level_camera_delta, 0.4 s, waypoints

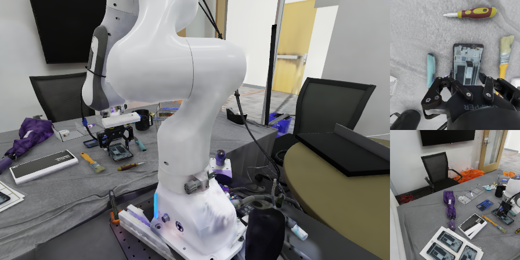R -331 422 769, 2 100 -3, -79 -1 -61, 76. Camera 433, 0 38 92, 100 0 0

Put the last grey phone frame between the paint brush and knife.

R485505514503501501480
